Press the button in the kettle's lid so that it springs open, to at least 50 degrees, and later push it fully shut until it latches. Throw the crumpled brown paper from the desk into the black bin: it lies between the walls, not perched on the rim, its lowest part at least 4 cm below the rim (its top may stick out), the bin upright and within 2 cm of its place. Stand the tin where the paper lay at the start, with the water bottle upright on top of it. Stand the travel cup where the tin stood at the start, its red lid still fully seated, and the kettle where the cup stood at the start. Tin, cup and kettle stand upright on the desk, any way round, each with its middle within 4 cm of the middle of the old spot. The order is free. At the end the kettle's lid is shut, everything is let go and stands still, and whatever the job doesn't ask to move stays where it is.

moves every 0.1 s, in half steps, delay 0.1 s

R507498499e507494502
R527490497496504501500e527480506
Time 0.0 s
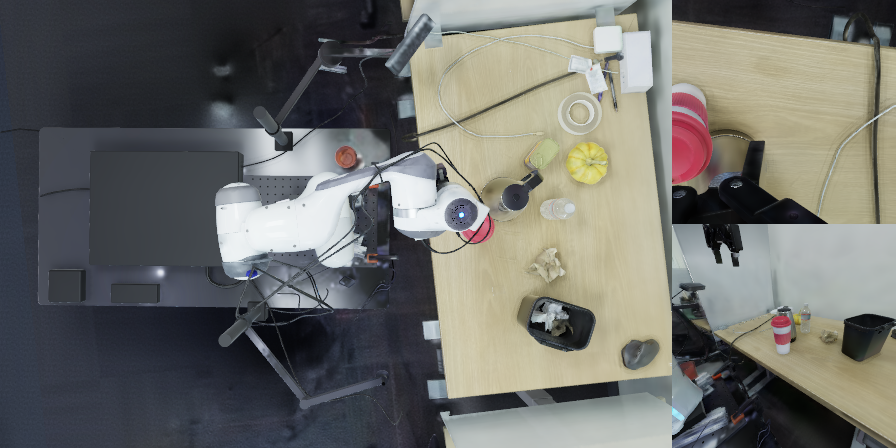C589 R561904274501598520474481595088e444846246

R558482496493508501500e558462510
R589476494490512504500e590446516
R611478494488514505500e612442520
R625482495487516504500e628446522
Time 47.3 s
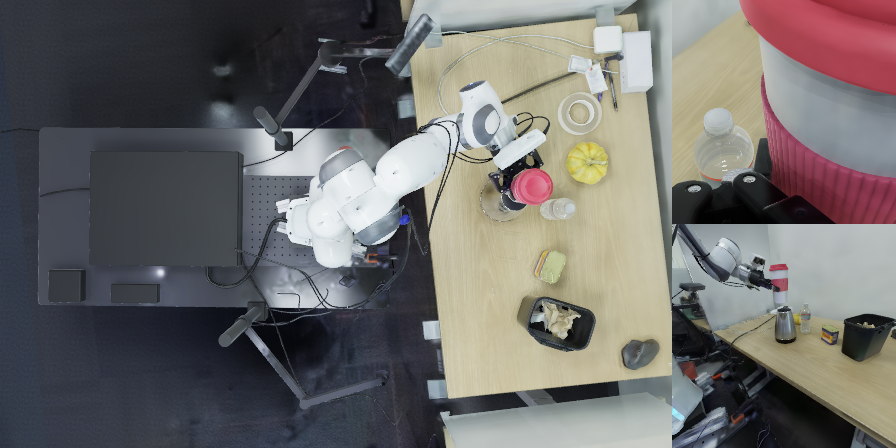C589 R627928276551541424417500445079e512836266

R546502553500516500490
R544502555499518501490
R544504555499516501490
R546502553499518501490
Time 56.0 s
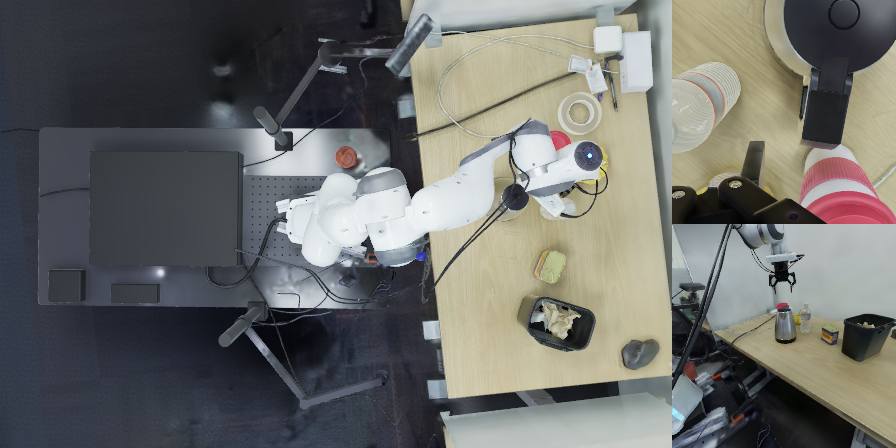C589 R635937285498600493428503570088e524839255

R494494487509510498500
R492492488509508498500
R495494491507508499500
R496496490506508497500
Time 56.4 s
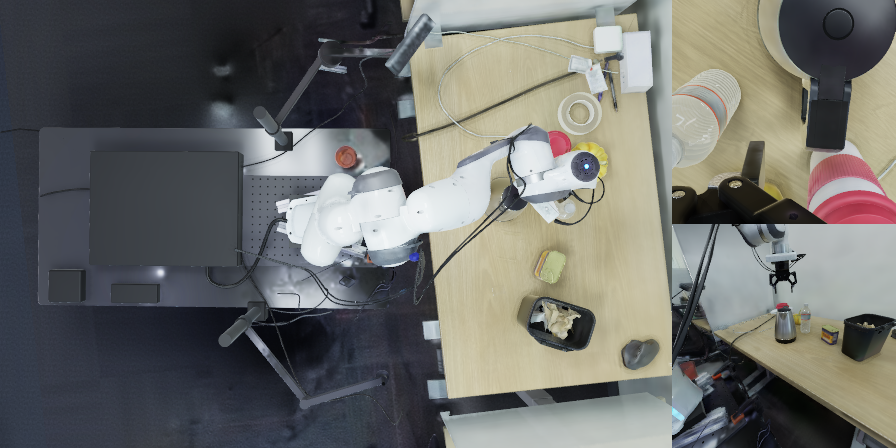C589 R633936282499600498434501575088e521838255

R499496496506506497500
R500498500
hold
hold
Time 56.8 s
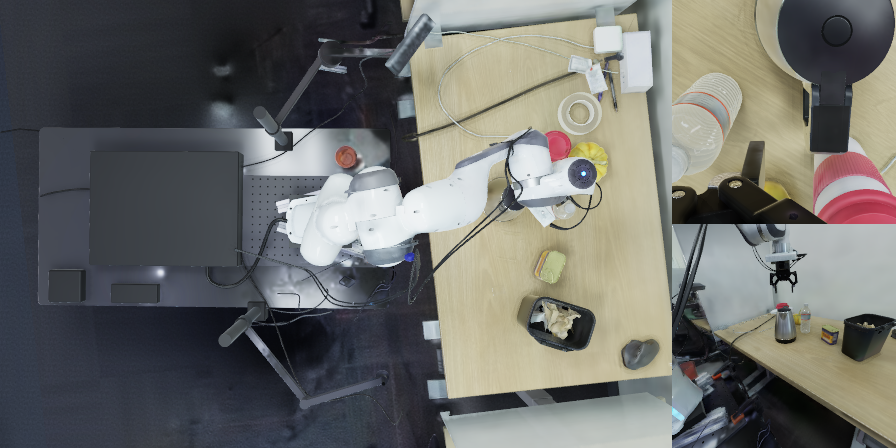C589 R633936281500600500436500577088e519838255

hold
R501524501500498500470
R500548500500500500470
R500564497500500500473
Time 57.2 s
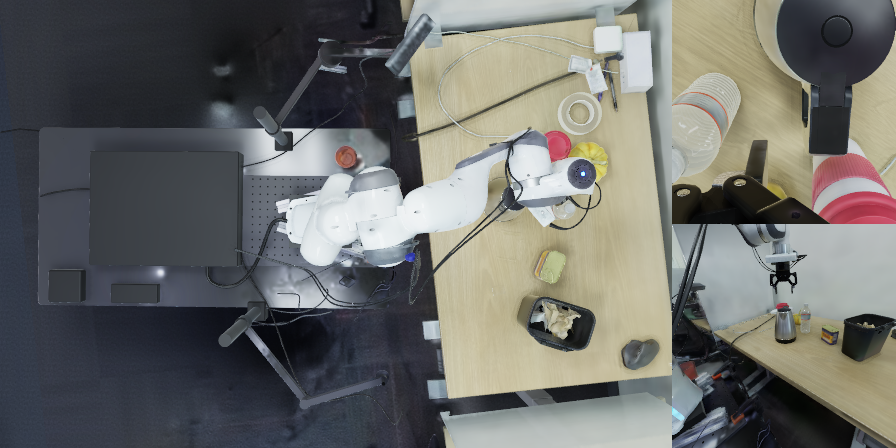C589 R633940281500600500436500577075e521838254

R503560497500500500484
R501554499500500500494
R501552501
R503534500
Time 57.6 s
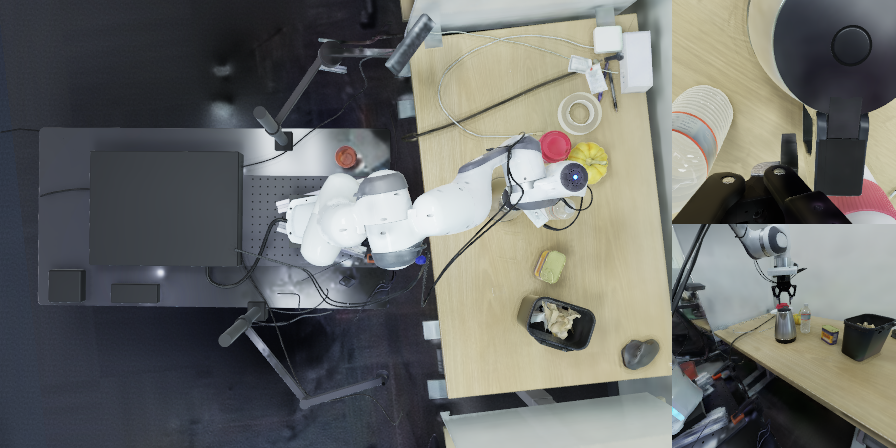C589 R633951280499600500436499576058e525840253

R503526500
R503522500
R501530501
R503526500
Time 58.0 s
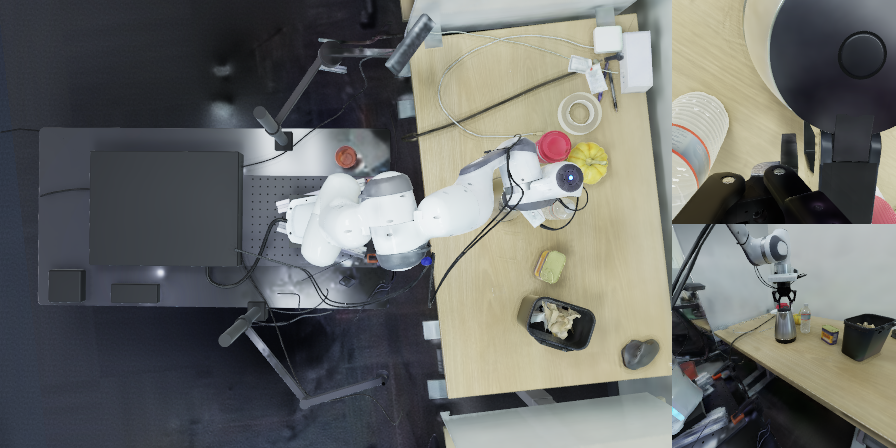C589 R633958281499600501436499576058e527841252

R501514499
R500510500
R501512501
R503516500
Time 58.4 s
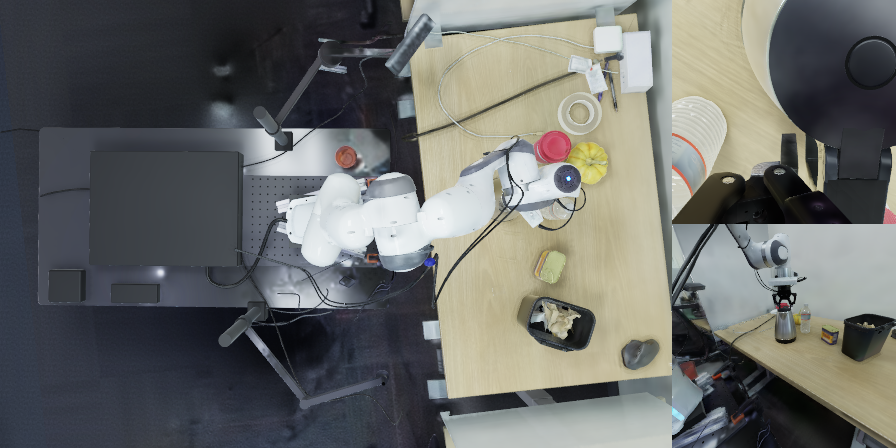C589 R632961280499600500436499576058e529842252

R503516500
R501512499
R501506501
hold
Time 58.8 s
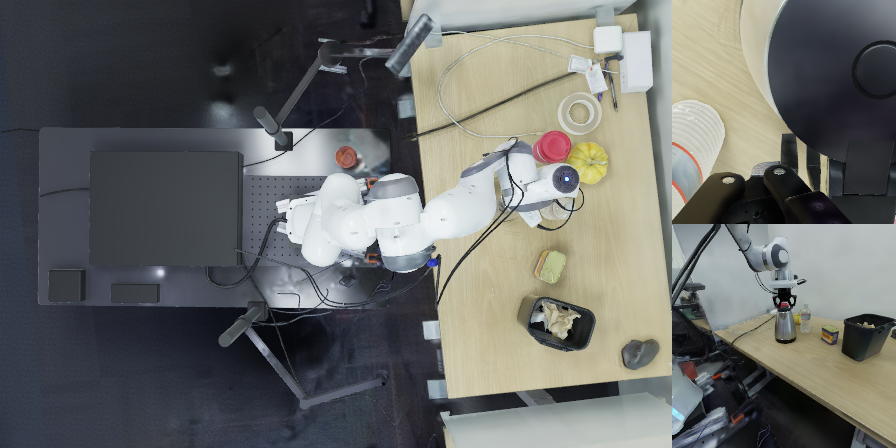C589 R633963280499600500436499576058e530843251

hold
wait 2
R500500500500500500460
R500500500500500500460
R500500500500500500460
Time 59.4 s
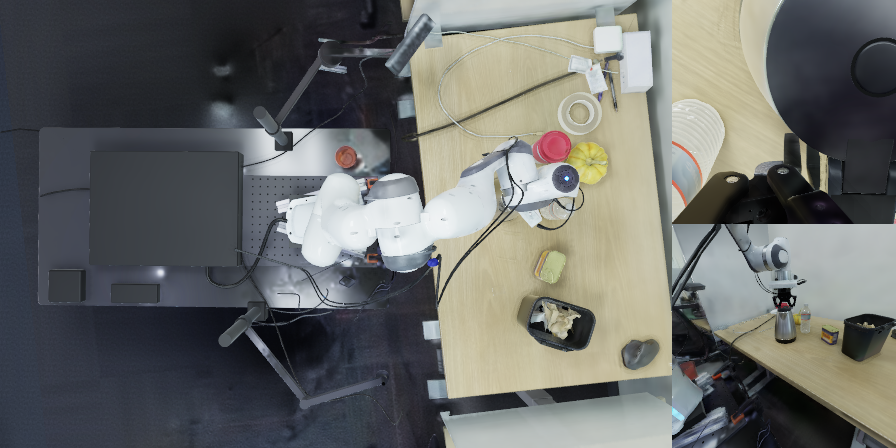C589 R633963280500600500436500577045e530843251

R500500500500500500460
R497502500499500501465
R499502499499500501471
R499502499500500500470
